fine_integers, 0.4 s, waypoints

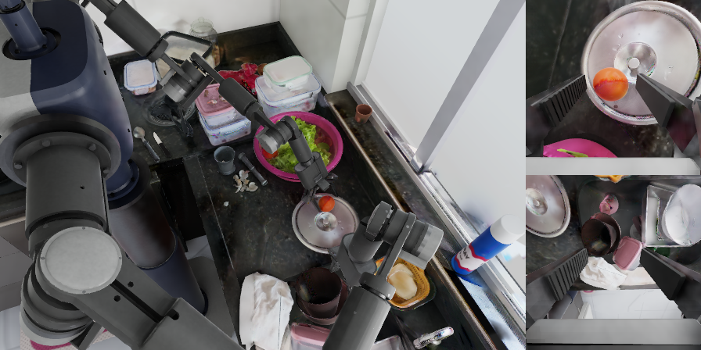R 453 -416 218, 0 0 -100, -2 -100 0, 73. L 588 -110 45, 32 -33 -89, -93 -31 -23, 68. Camera 185 -616 1068, 19 54 -82, 94 -33 0
45306,-41640,21780,-31401,300,45,7275,58844,-11038,4516,23775,-18097,7251,6820

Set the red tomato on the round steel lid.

45224,-41401,21763,-31423,318,98,7466,57480,-8453,16034,26559,-14663,6036,6942
